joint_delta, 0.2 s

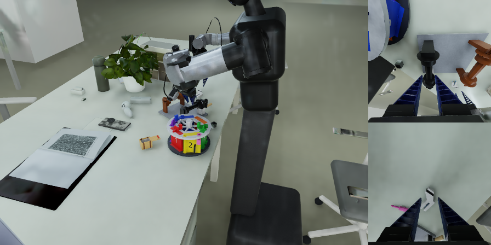R joints -26 -58 17 -73 -64 82 -17, 335 -443 56, 0 0 -100, -95 -32 0, 45. L joints -75 21 -70 -79 81 73 -42, 302 -94 115, -14 -22 -97, 87 -50 -1, 35. Camera -52 1177 834, 25 -80 -54, -96 -29 0

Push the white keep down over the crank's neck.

R498506503509505492496501 L500500500500500500500501
